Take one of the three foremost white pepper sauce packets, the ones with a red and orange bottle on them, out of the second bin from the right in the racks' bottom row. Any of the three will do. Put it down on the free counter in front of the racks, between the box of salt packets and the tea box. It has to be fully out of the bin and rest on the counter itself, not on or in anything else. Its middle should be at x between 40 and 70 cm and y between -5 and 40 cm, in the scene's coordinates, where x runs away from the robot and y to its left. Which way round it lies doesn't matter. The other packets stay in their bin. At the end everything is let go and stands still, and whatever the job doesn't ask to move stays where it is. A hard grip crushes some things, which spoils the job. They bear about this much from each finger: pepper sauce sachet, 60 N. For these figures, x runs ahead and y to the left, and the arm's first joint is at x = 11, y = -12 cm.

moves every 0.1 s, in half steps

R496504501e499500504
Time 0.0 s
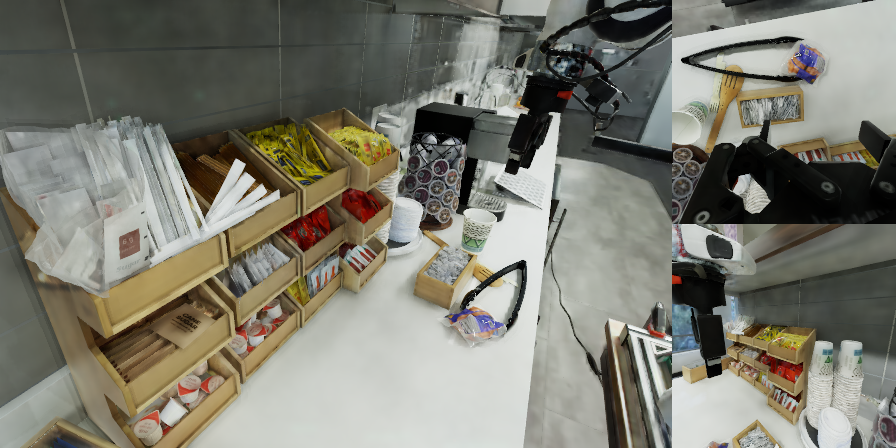C528 R589560417489599494436489424089e683478338

R485512504e496498516
R466528510502502502500e489494533
R443546516503504505500e481492554
R424568522505506505500e466490570
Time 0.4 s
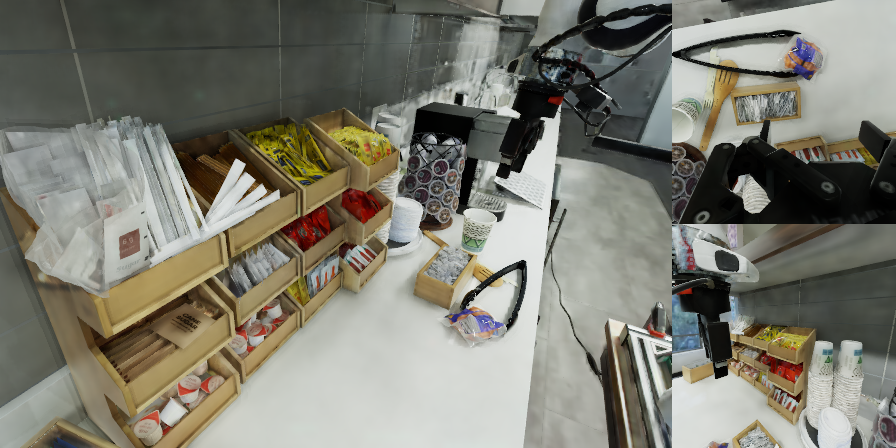C528 R584564417488599494436488424089e681477342

R408586522508508503500e450488582
R397602518510508501500e432490588
R387612513512508502500e414492585
R382618506516508502500e397496575
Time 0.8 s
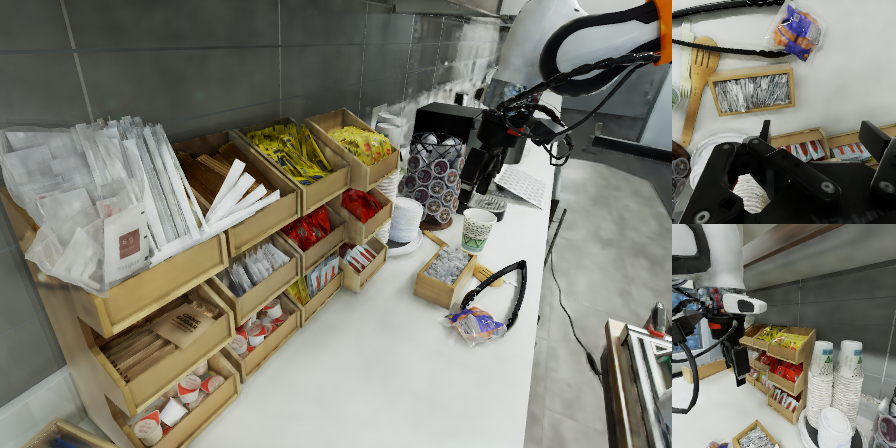C528 R572576419486599498435489425089e674476353

R379618500520508503500e385500559
R380614494525506505500e376504540
R381604488529504508500e370508519
R385588482531500510500e372512495
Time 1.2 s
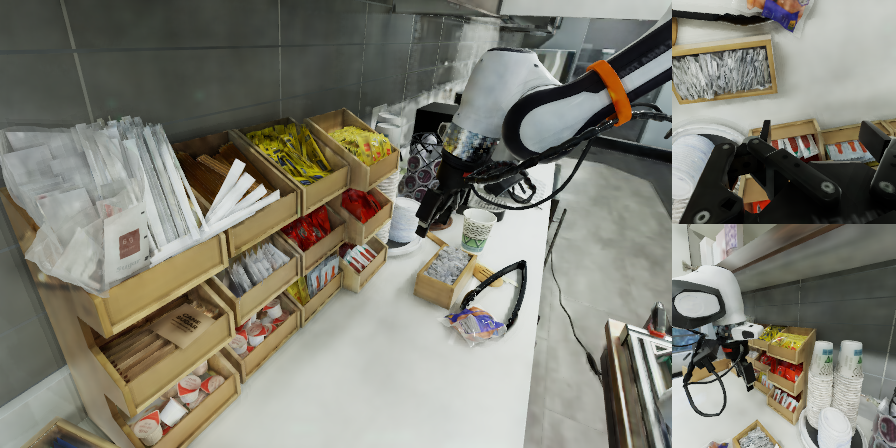C528 R551595415482598510434495425089e656476360

R390570477532498515500e378514475
R395552474534494517500e388518461
R399534468532492520500e402518448
R406516461529490522500e416518438
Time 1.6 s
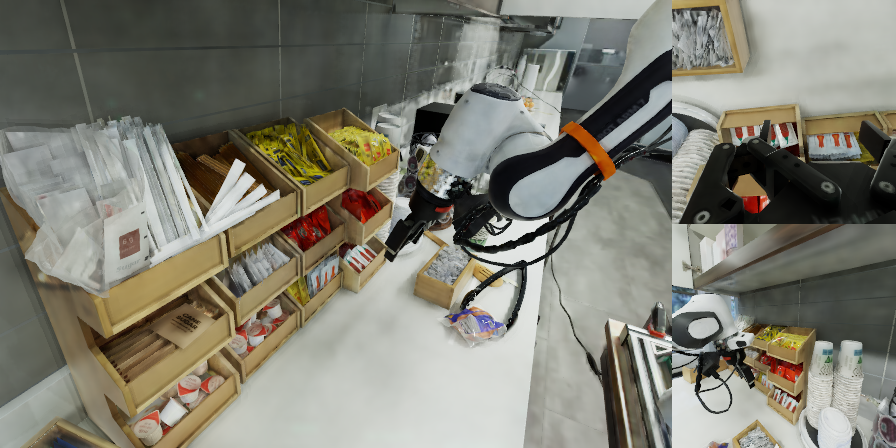C528 R536603410474594523436501423089e640478356

R411498460527490524500e431518430
R421488461525490524500e443516430
R438484469522492519500e458514440
R462488485516494514500e472510456
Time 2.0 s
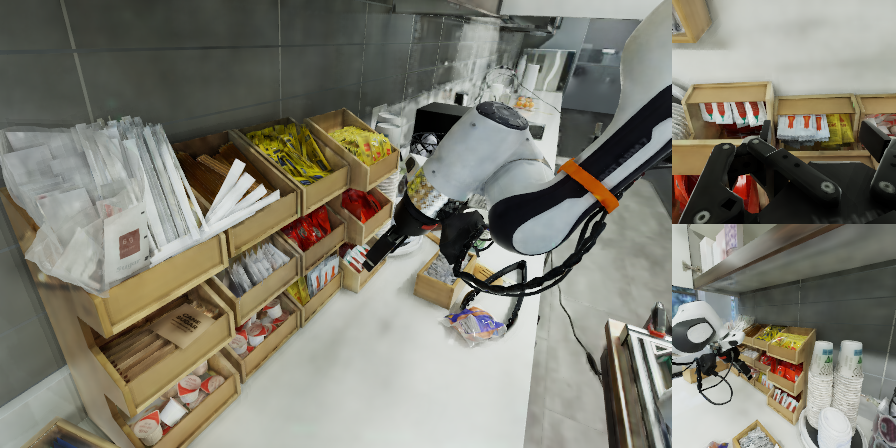C528 R526602403464588530440503420089e633480348

R480490499511498510500e485506474
R491492507505500505500
R497494508
R497494506
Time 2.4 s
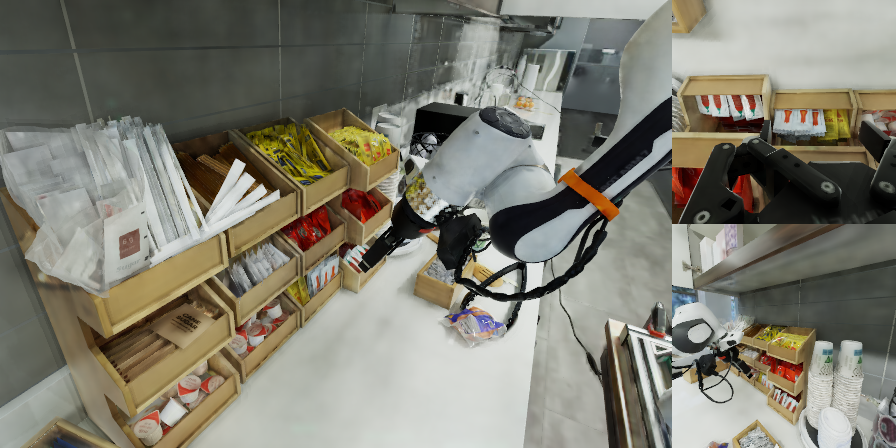C528 R524602402462586533441505419089e631481345

R497494506
R497494504
R497494504
R498496502
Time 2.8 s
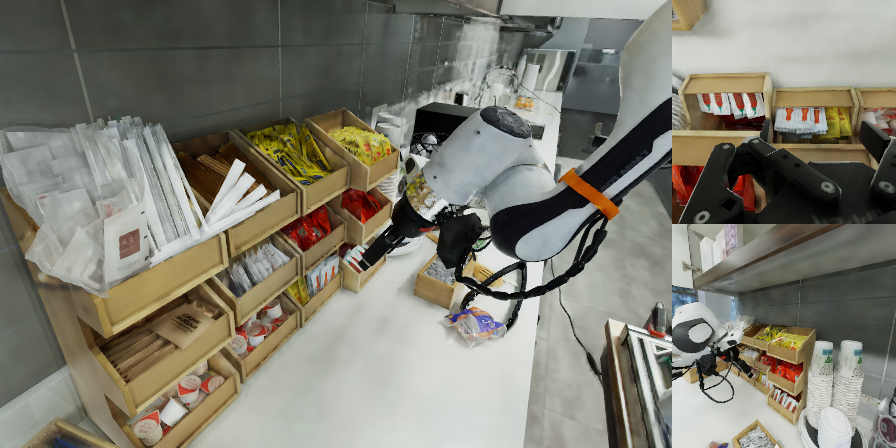C528 R524601403461586534441505419089e631481345

hold
hold
hold
hold
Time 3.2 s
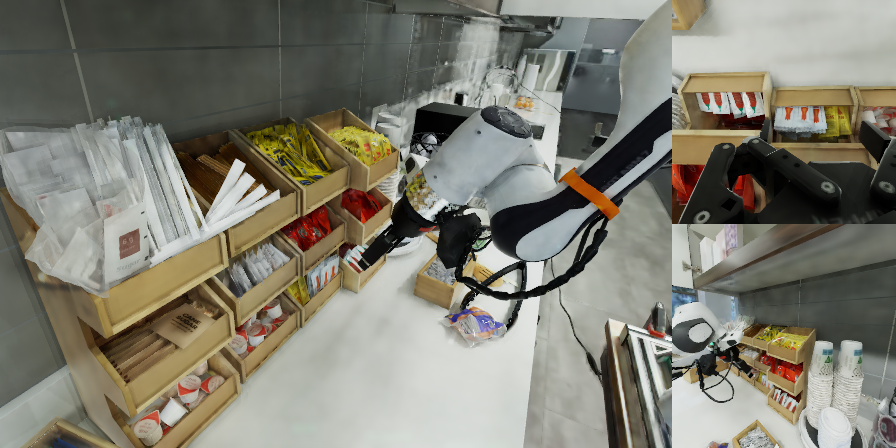C528 R523601403461586534441504419089e631481345

hold
hold
hold
R485516510502500502465
R469532522504502503466
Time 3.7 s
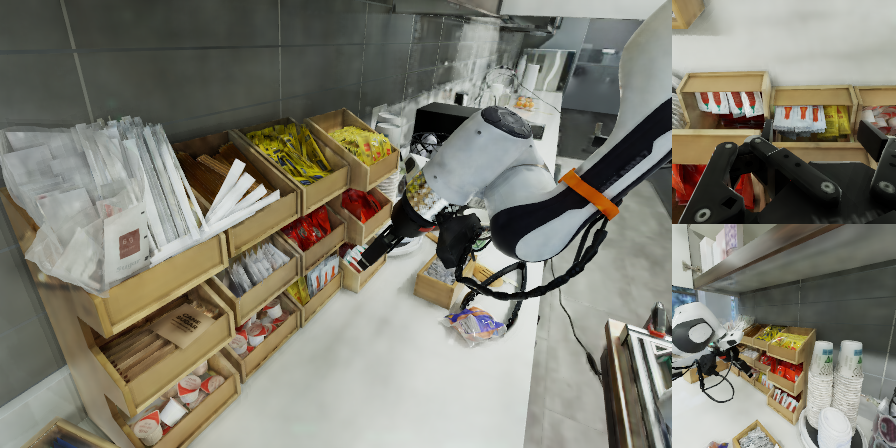C528 R523601403460585533441504419081e630482345

R455548532506504503468
R448558543510506501478
R439568548512506500487
R430574551514506500500
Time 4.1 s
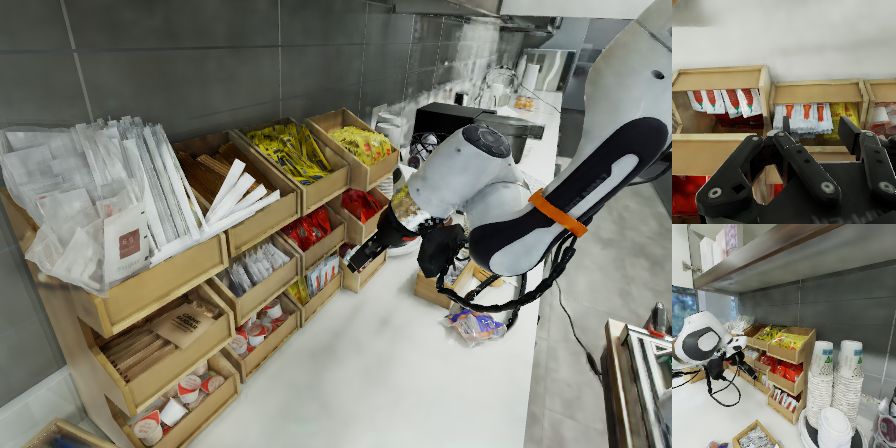C528 R517607408459583537439505421054e620487343

R431572547512506502500
R435568546510504501500
R442560539506504503500
R451552534504504503500
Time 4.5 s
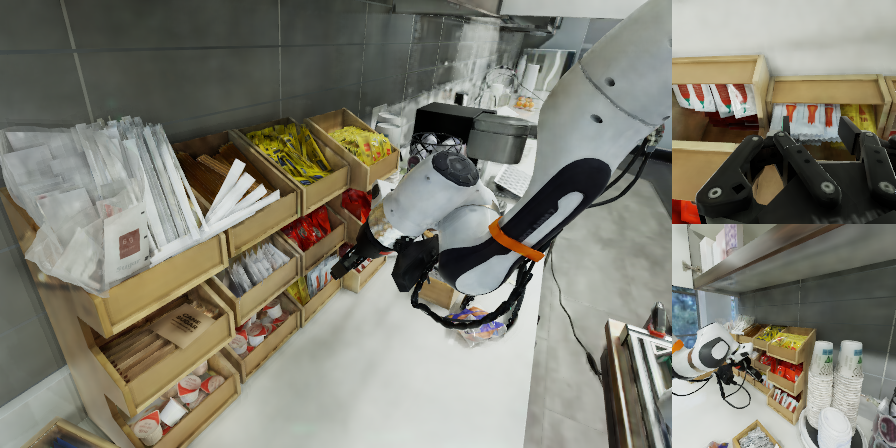C528 R510615412459581542438509422054e609495342

R462538527
R467532522
R471528518
R474526515
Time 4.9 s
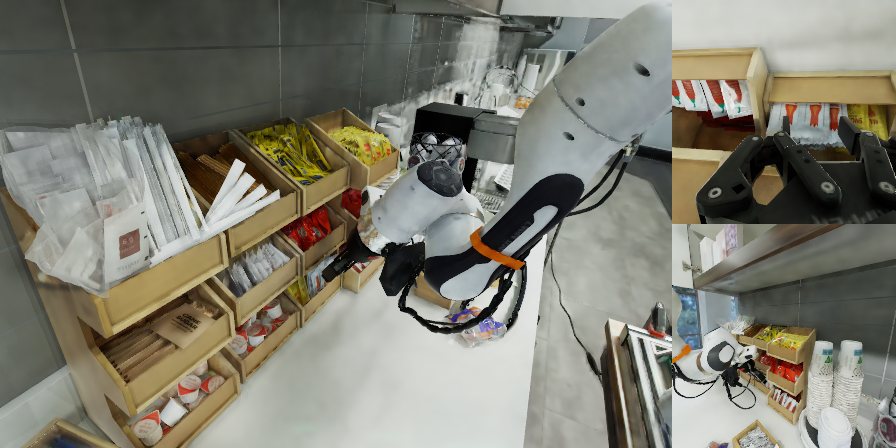C528 R505619416459581543438510423054e604500343

R478524513
R482522512
R483522510
R483522510
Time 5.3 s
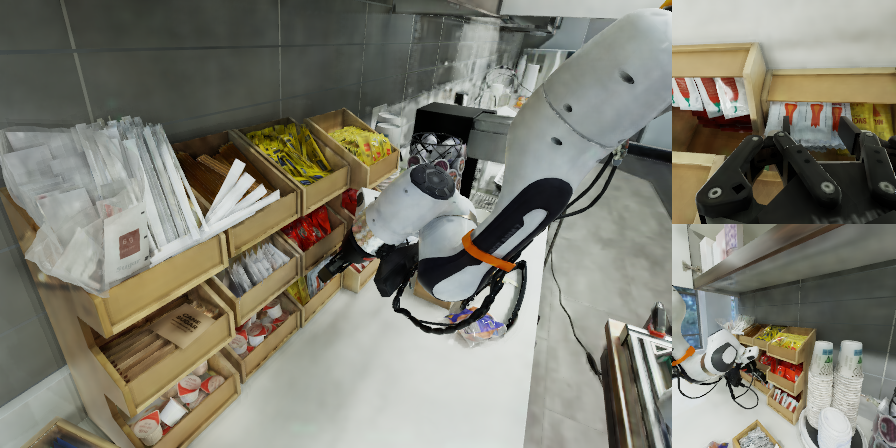C528 R503621417459580543438510423054e602502344

R483522510
R487520508
R491518507
R494516503
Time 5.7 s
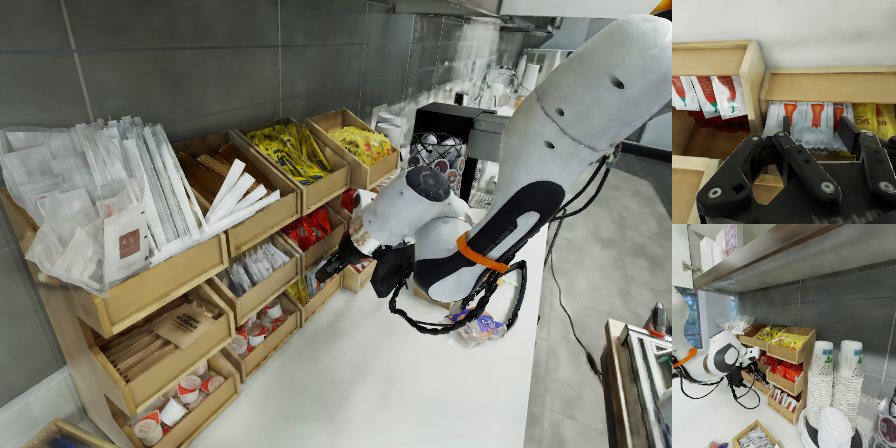C528 R502622418459580544438510423054e601503345

R494514501496504501500
R496510501
R496506501
hold
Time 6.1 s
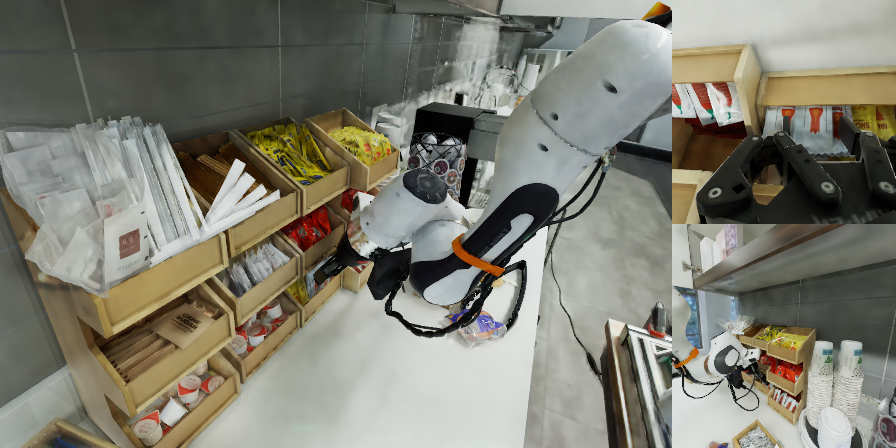C528 R501623418459581543436508424054e600504346

hold
hold
hold
hold
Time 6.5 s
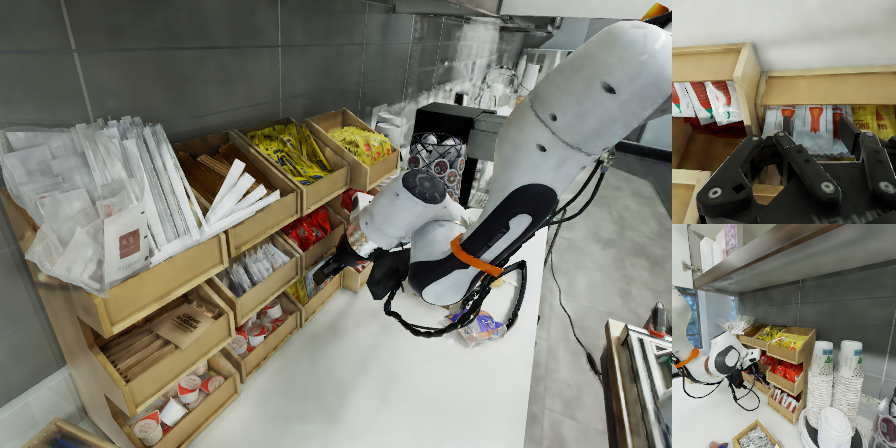C528 R501623418459581543436508424054e599504346

hold
hold
hold
hold
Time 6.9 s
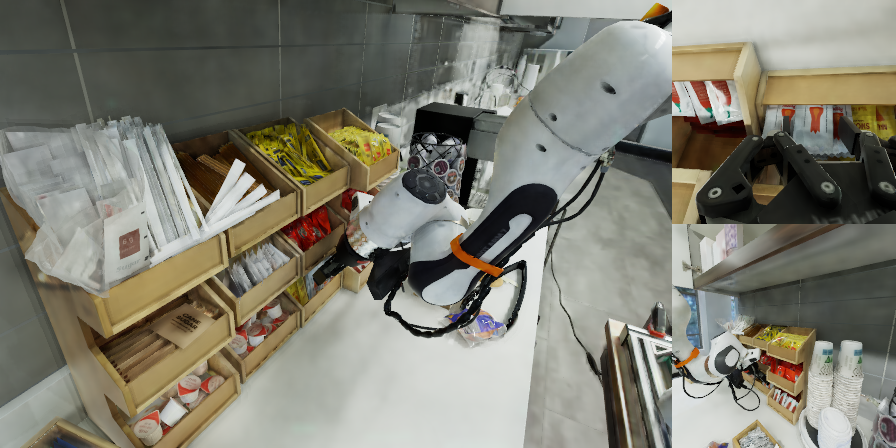C528 R501623418459581543436508423054e599504346

R502498500500500500460
R502498500500500500460
R502498500500500500460
R502498500500500500460
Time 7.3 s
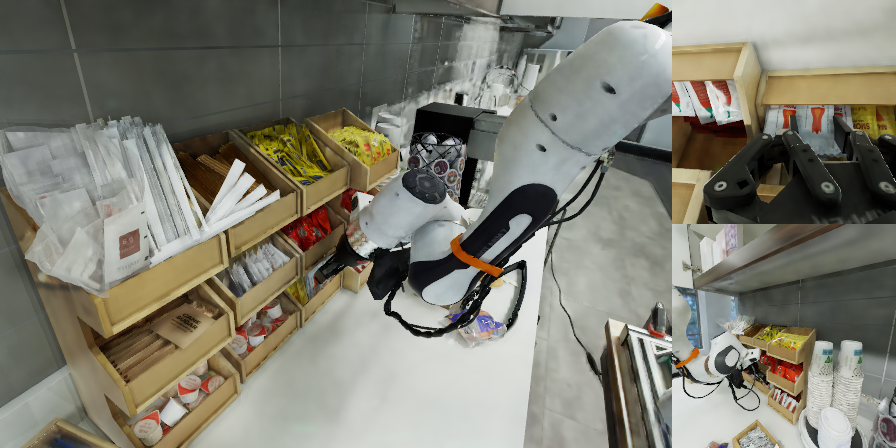C528 R501623418459581543436508423041e599504346

R502498500500500500460
R502498500500500500461
R502498500500500500461
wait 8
R500492502502500502490
R497484504503500506490
R498474502508500513490
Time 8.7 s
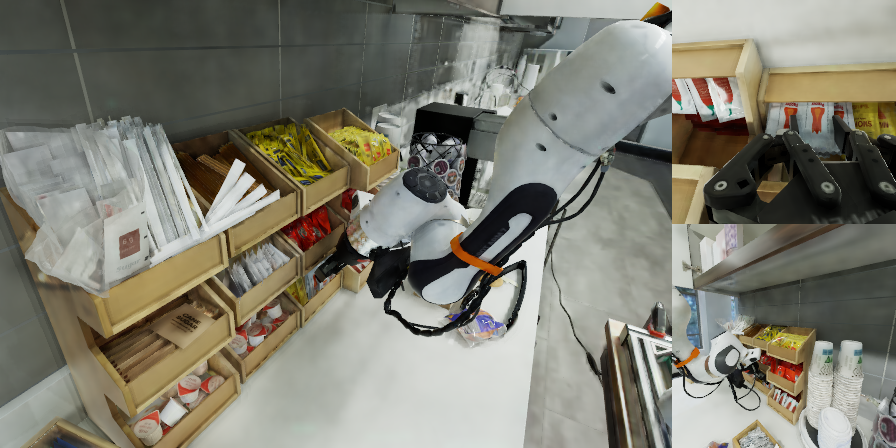C528 R501623419459580543436508423040e599504346

R498468498512500518490
R505470491513500522490
R506472489517502526490
R508476489518502531490
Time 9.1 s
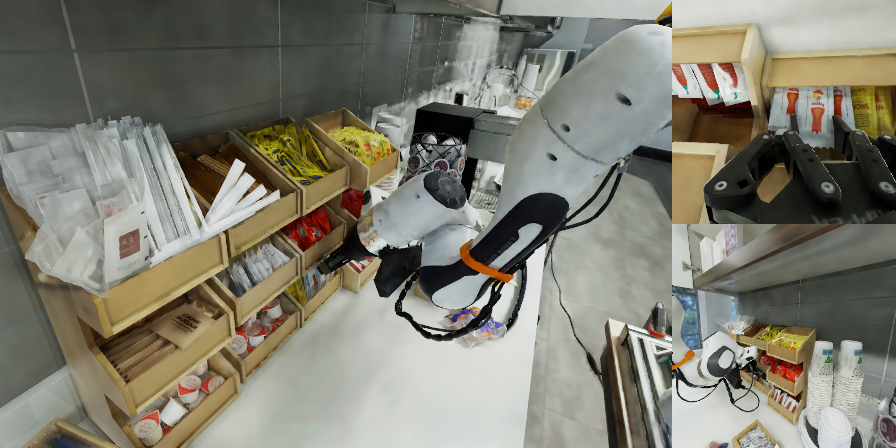C528 R501616419451573548436507423040e600505339

R510480487518502531490
R514482486518502531490
R516480486516502528490
R516476486515502524490
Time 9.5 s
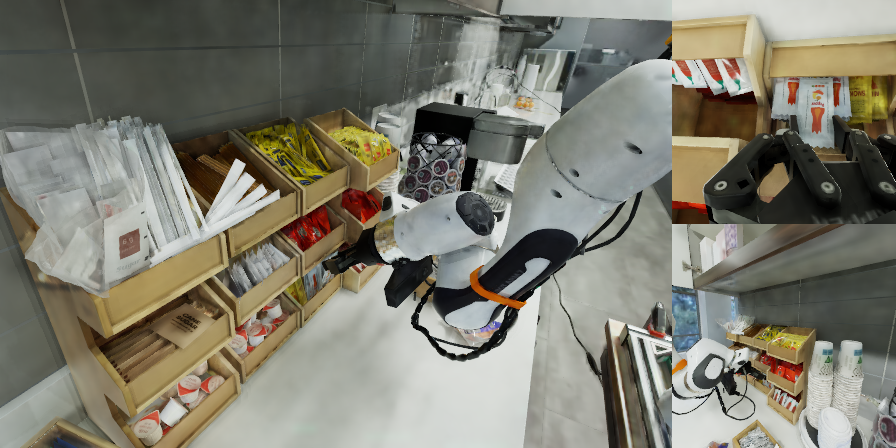C528 R504613417443563553435505424040e598509330

R514474486511502520490
R517470482506502513490
R519468480503500506490
R526466475496500497490
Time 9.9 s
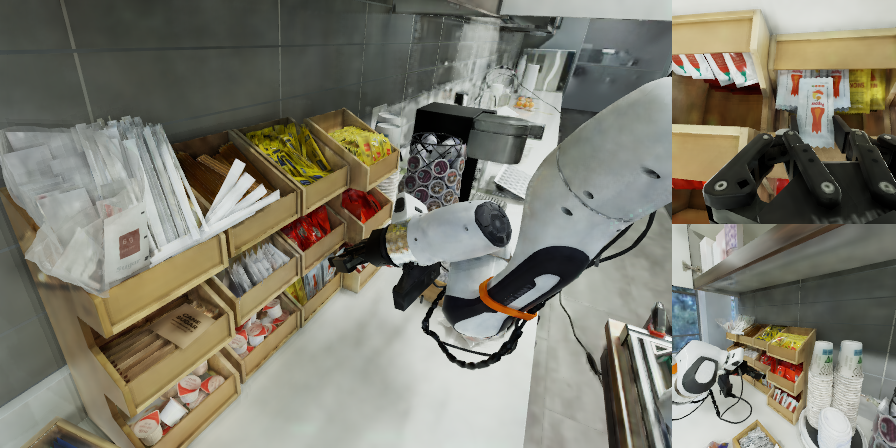C528 R507609416440557556435505424040e599510324

R532464470489500490490
R540468461481500479490
R543474453472500466490
R551478438467498457490
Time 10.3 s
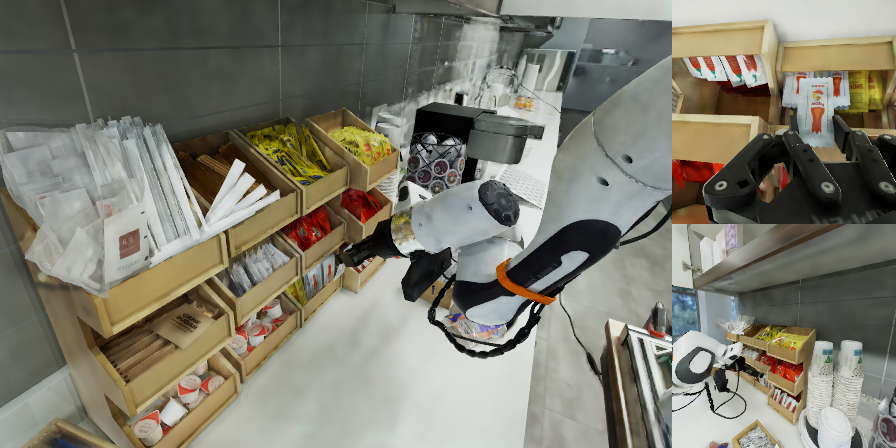C528 R512606414447565554433508426040e607501324

R556478427464496455490
R565484412464496455490
R570492403464494457490
R555498421472494468490
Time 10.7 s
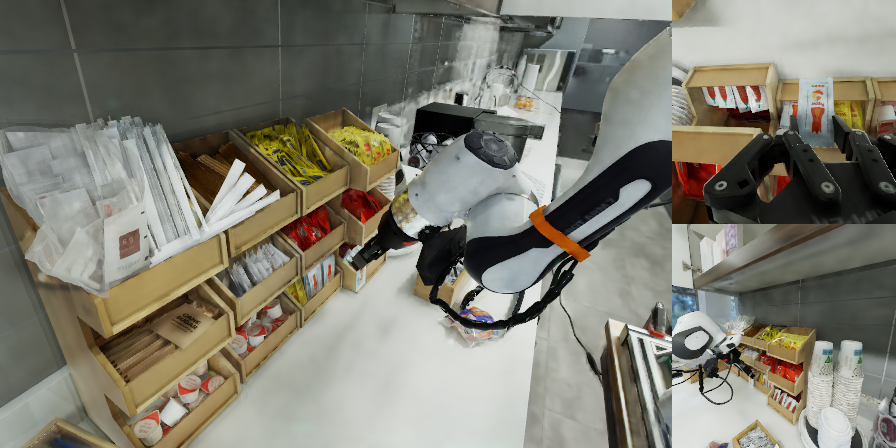C528 R519605406463581545435511425040e620489329

R553504420476494470490
R553508422478496471490
R548506430479498473490
R546508426479498473490
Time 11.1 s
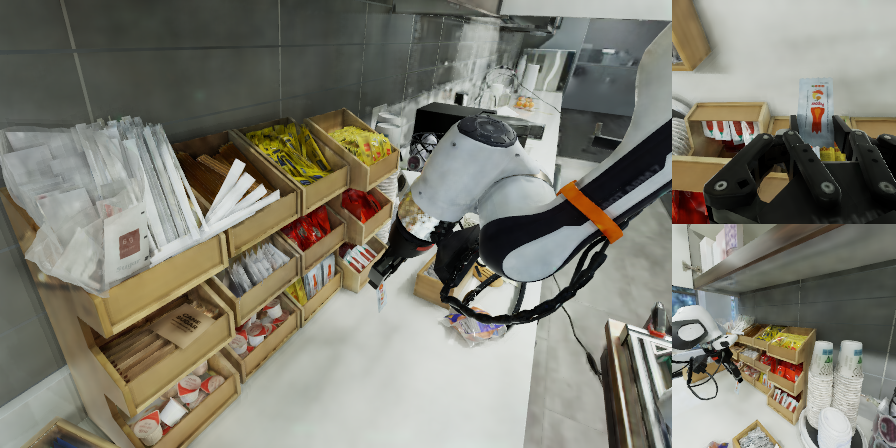C528 R528607393477592533438512423040e629483334

R546510426480498471490
R542508429481498473490
R538510428482498471490
R534512426480500471490
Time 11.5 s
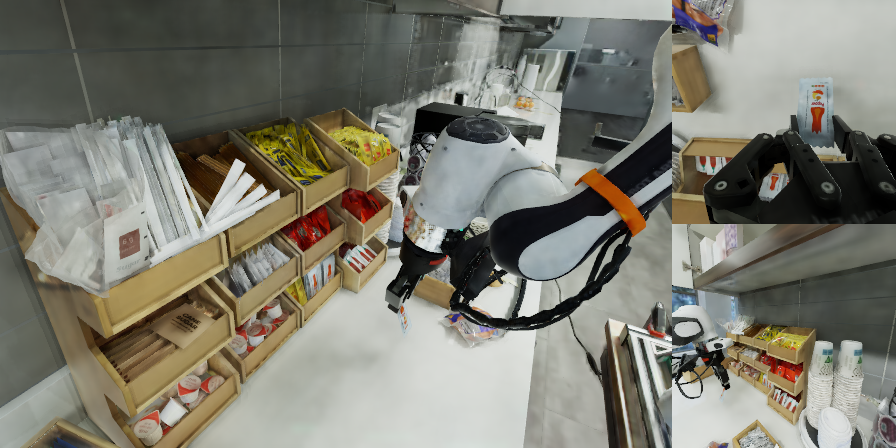C528 R535611383490596525440514421040e633481336

R528512429481500473490
R524518431482502471490
R523524433480502469490
R515520448485502474490
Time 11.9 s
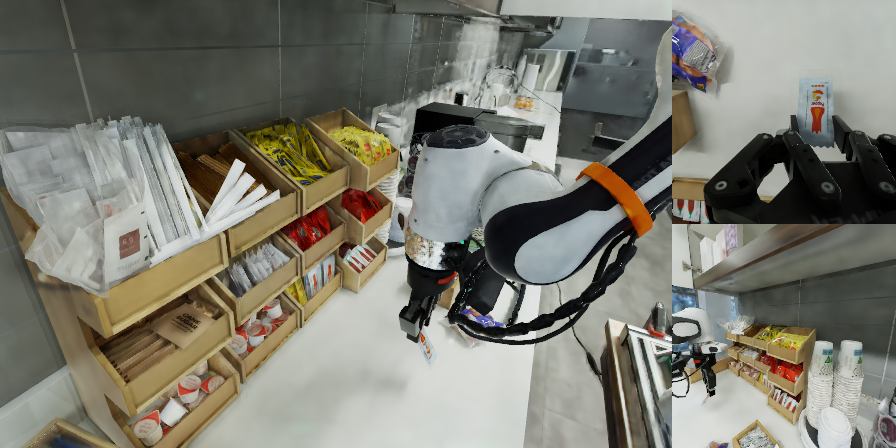C528 R543616369507599511443513419040e631482336

R512530455486502470490
R512544455485502464490
R504536472492502471490
R496546481492502467490
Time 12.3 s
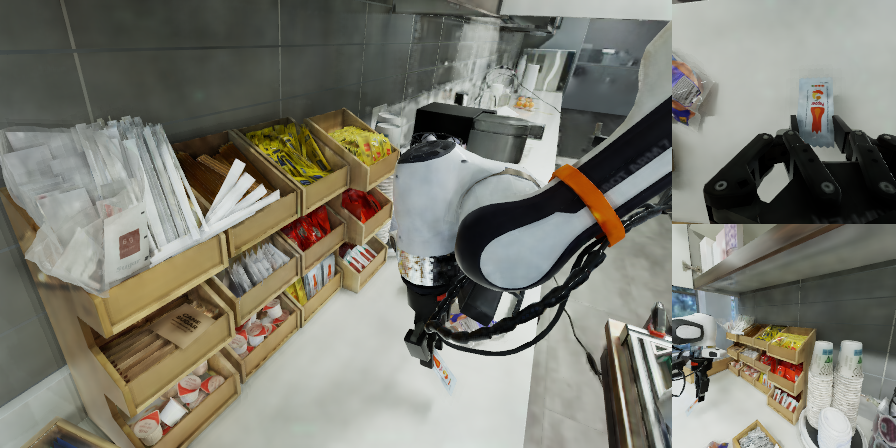C528 R547621360521598500446512417040e626485333

R494550485491502464490
R491544491492502469490
R486548500492502469490
R486548502494502471490
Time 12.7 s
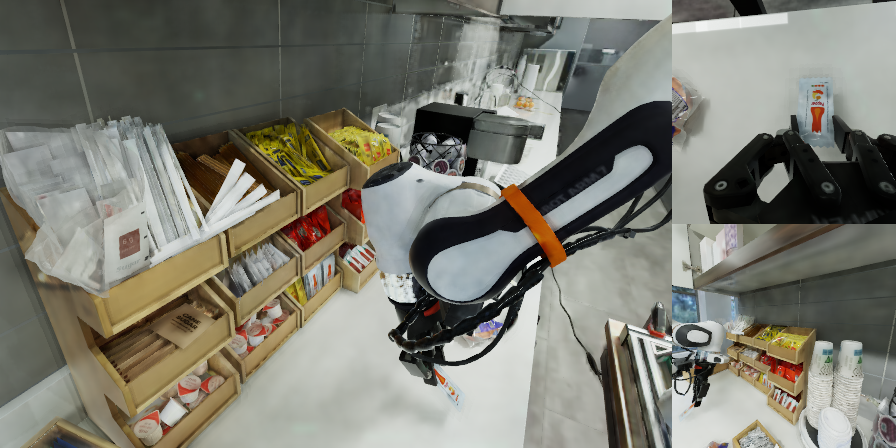C528 R549626356535593492448513416039e616492329

R484546502492502471490
R483538506495502475490
R483534510497502477490
R483532510497502479490
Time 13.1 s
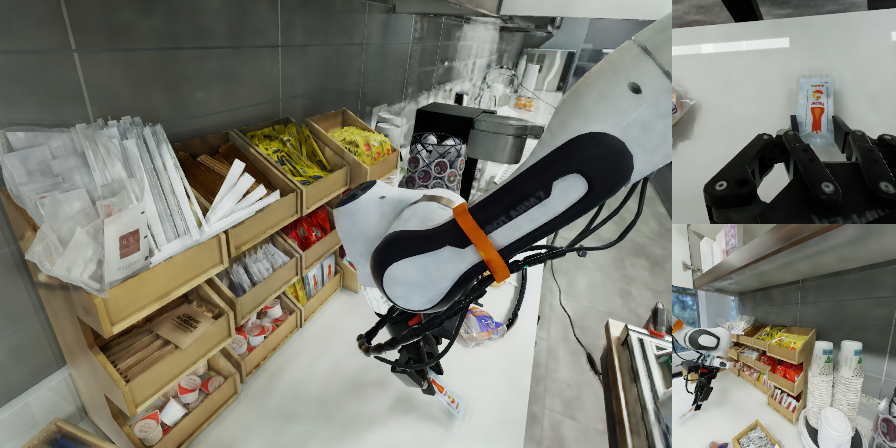C528 R548630355545588487450513415039e608499328

R485530510497502479490
R485530510497502479490
R486532510497502479490
R486530510498502482490
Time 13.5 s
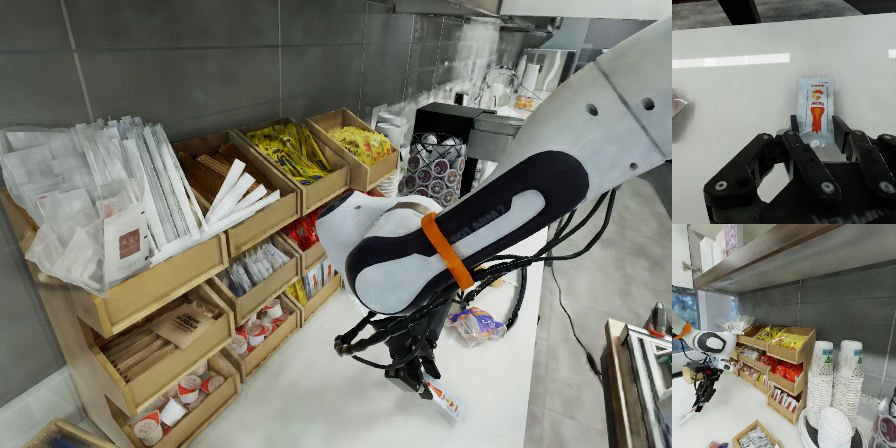C528 R548632355551584483451513414039e603503329

R486526510500502486490
R488520511504502488490
R491514509505504493490
R493510507505504493490
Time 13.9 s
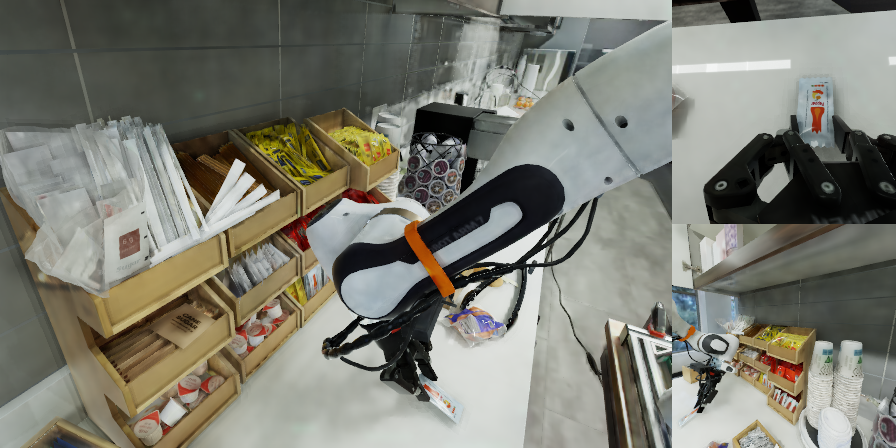C528 R547634356554582482452513413039e599507330

R493510507505504495490
R495510507505504495490
R495510507505504495490
R497508506505504495490
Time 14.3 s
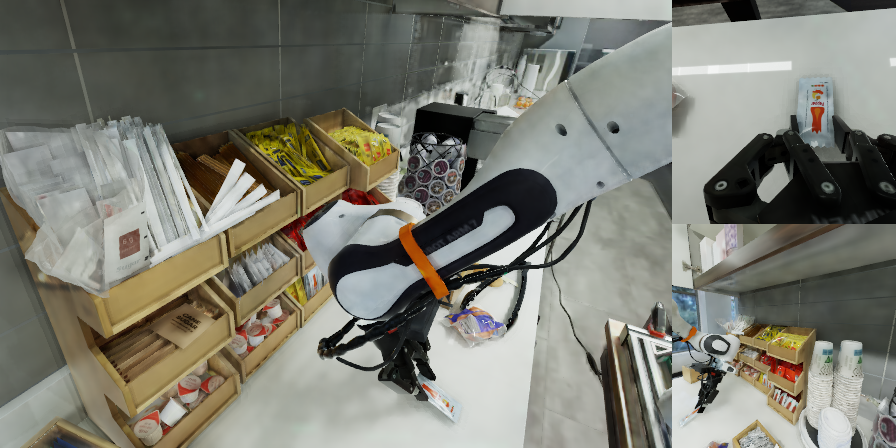C528 R547635356555581482452514413039e598509330

R498506502505504497490
hold
hold
R500496498
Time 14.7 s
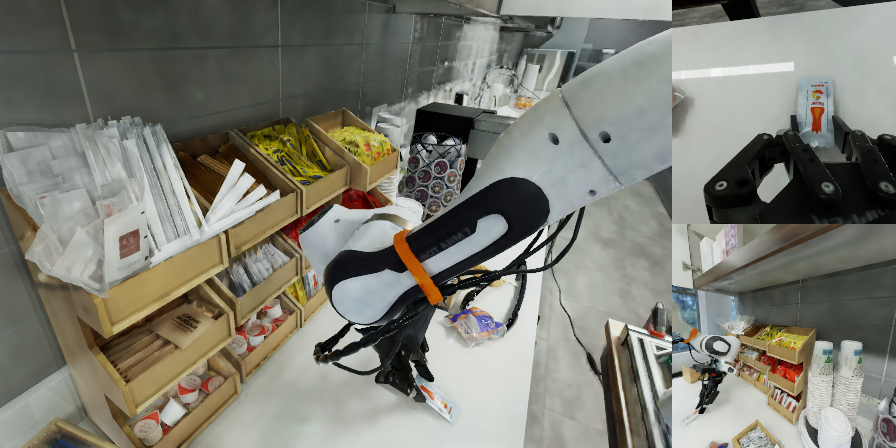C528 R546636356556581483451516414039e597510330

R500494500
R502496500
R502496500
R502496500
R502496500
R502496500
R502496500
R502496500
R502496500
R502496500
R504496501
R504498501
R504498501
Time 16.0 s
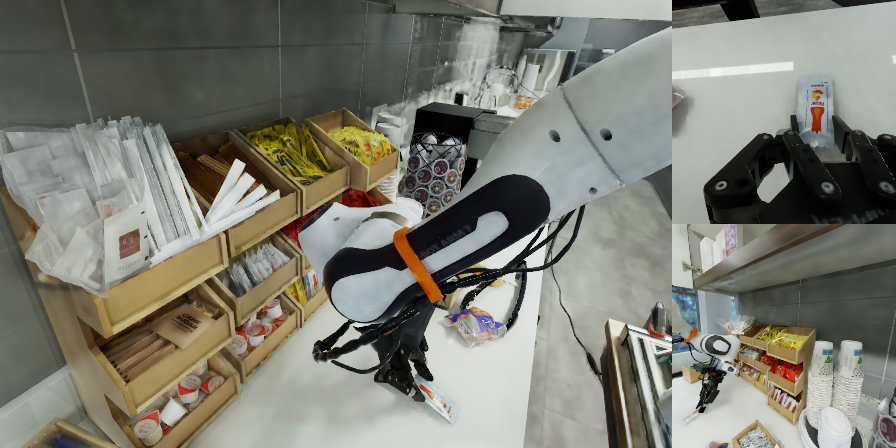C528 R546636356556581483451516415039e597510330

R504500501
R506500501
R504500501
hold
R502500500502498500531
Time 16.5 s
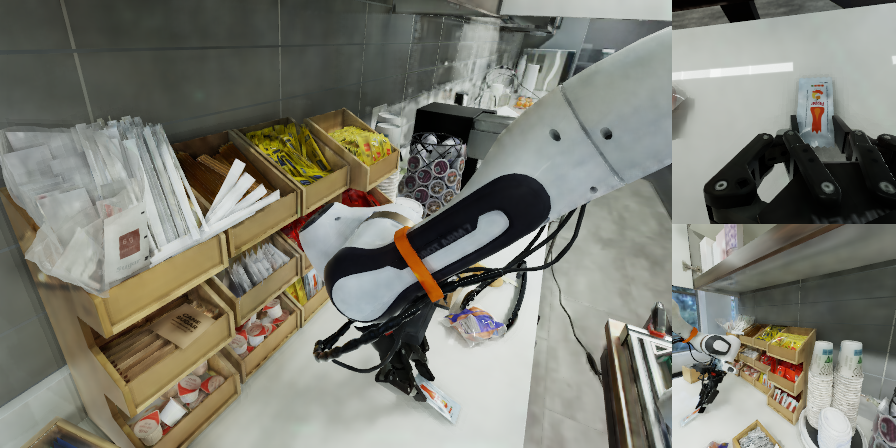C528 R546636356556581482450516415039e597510330

R502500500502498500531
R500500500502498500531
R500502500502498500523
R500502500502498500515
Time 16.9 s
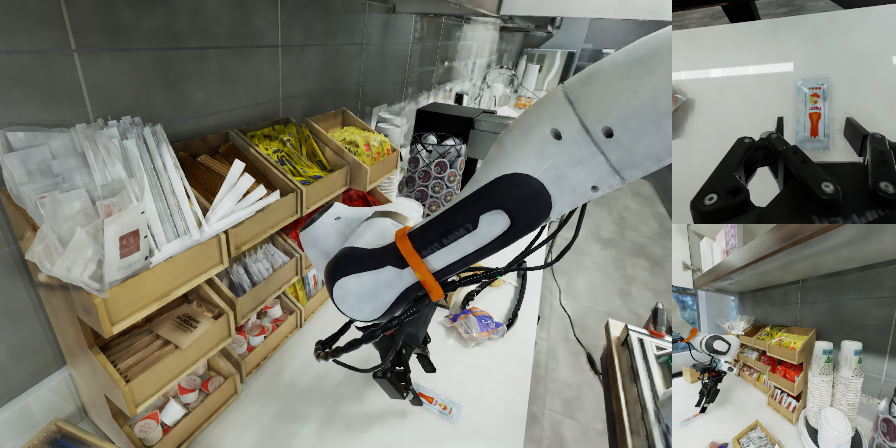C528 R546635356556581483451516414068e598510330

R500502500502500500506
hold
hold
hold
hold
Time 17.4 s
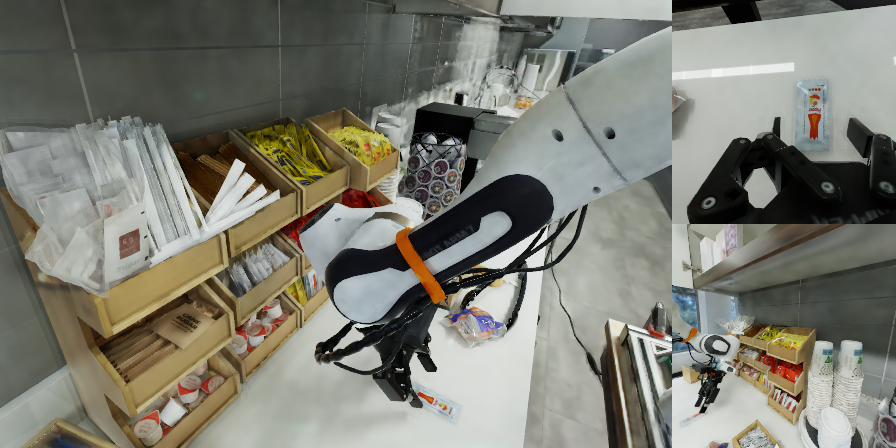C528 R547635356557581483451516414070e598510330

hold
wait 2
R497490504
R495478503
R494446503503500508500
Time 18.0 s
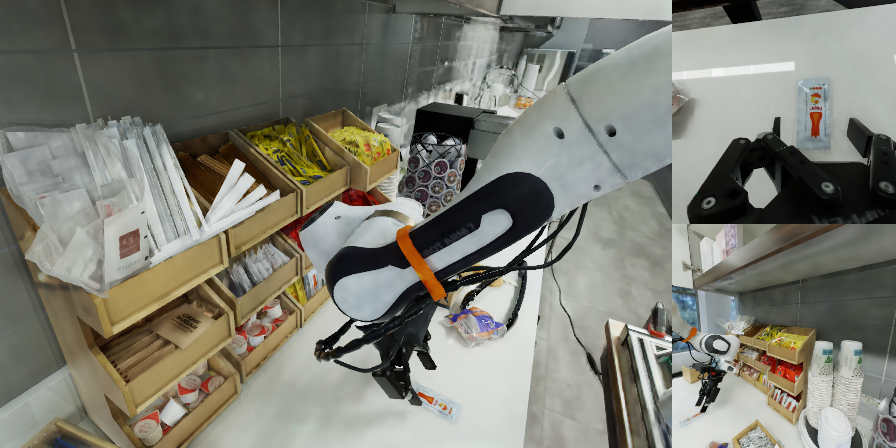C528 R546634357556581484451517415070e599508330

R494416501506500515500
R496388497511500524500
R501370492514500530500
R508402487509500523500
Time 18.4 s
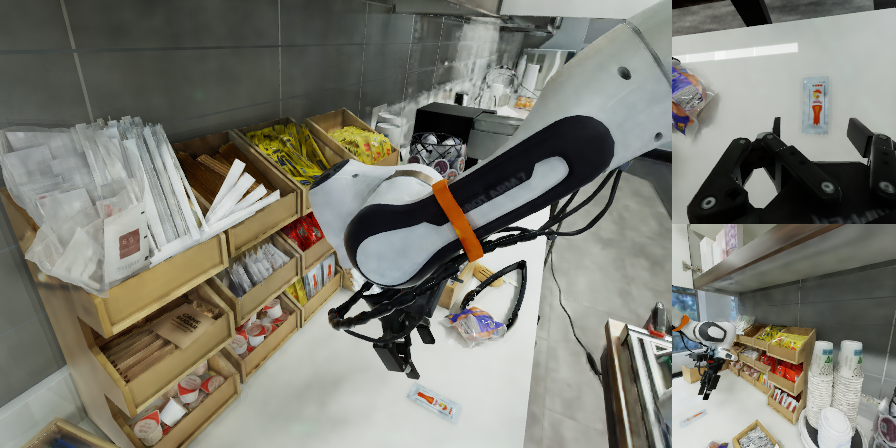C528 R544622359549587490450519415070e606500329

R514440484502502514500
R514478488499502506500
R508500499
R503508505
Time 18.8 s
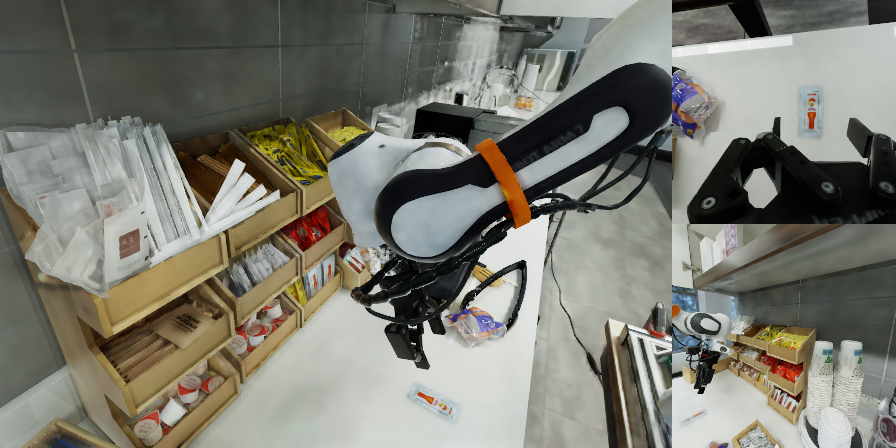C528 R546614357544589490448516416070e615492331

R497506504
R496502501
R494500501
R496500501
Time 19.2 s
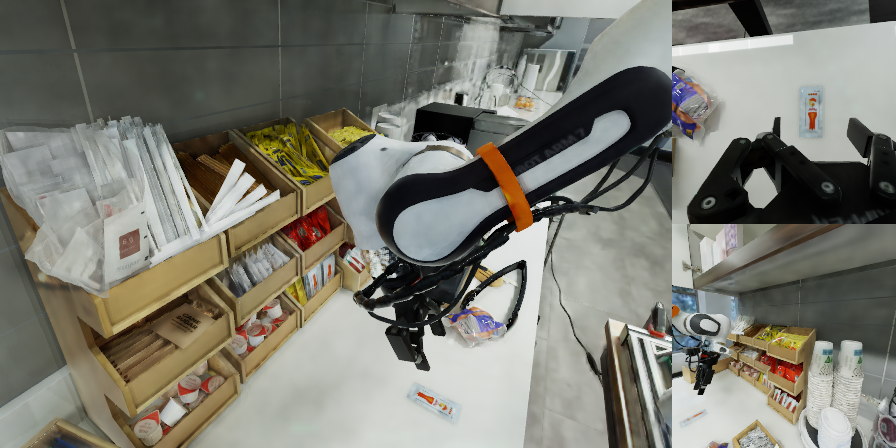C528 R546614357543590491448516416070e615492331

R495500503
R495500503
R495500503
R496500501
R496500501
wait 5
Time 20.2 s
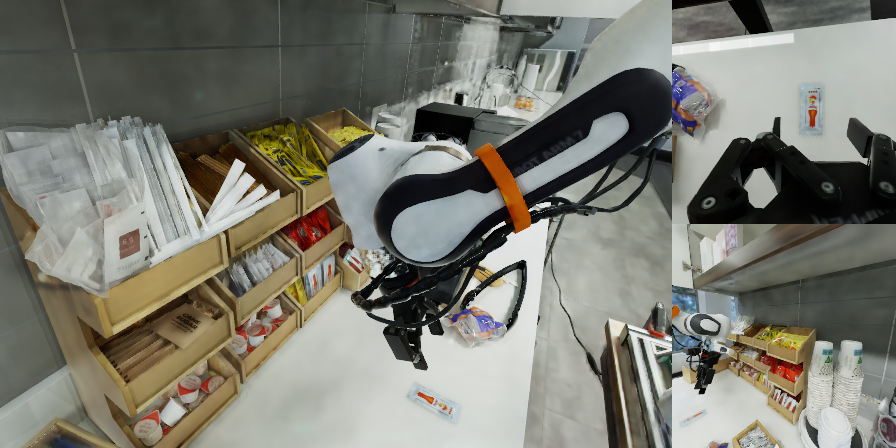C528 R545615357543590491448517416070e614492331

hold
hold
hold
hold
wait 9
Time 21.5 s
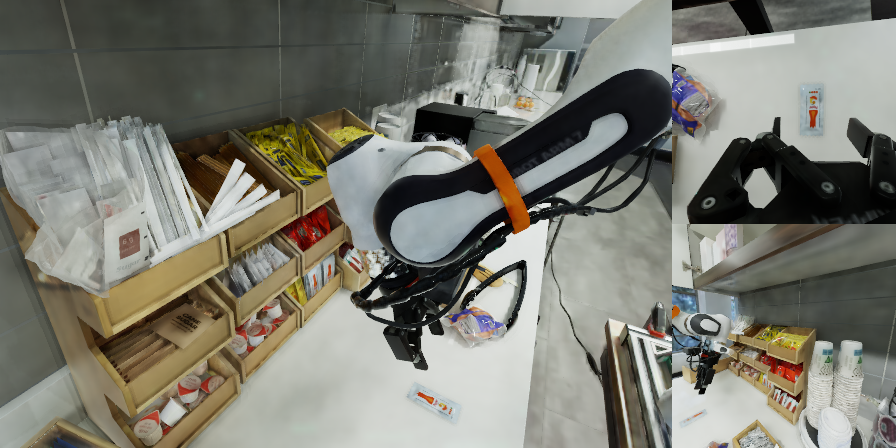C528 R545615357544590491448517416070e614492331

done
